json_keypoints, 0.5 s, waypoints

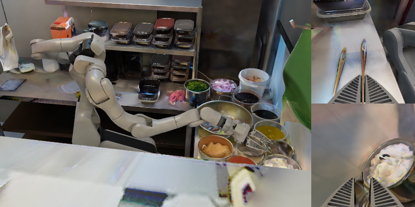R 803 -390 163, 83 -43 -34, -54 -48 -69, 31. L 9 408 29, 61 -28 -74, -42 -91 1, 6. Camera 105 -1482 1219, 11 82 -56, 99 -13 0
{"right": {"points": [703.2, -338.3, 204.2, 816.7, -378.3, 180.6, 789.6, -402.7, 145.6]}, "left": {"points": [-63.2, 441.7, 118.5, 4.1, 396.0, 29.4, 14.8, 419.2, 29.2]}}

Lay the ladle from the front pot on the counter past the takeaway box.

{"right": {"points": [710.2, -342.3, 205.2, 815.0, -390.5, 170.5, 804.1, -400.1, 156.8]}, "left": {"points": [-62.2, 441.5, 113.5, 2.2, 388.0, 25.0, 19.8, 425.6, 24.9]}}
